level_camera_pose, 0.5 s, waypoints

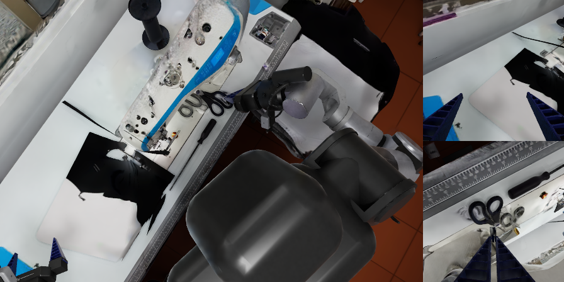R 51 1037 293, -59 80 12, -66 -40 -64, 9. L -444 912 -133, -26 58 77, 93 -5 36, 103. Camera 1114, 0 99 15, 100 0 0
R513759323441580512434460436009 L389728217474558577593495536103

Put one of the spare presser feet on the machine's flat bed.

R475768307423564503446438444002
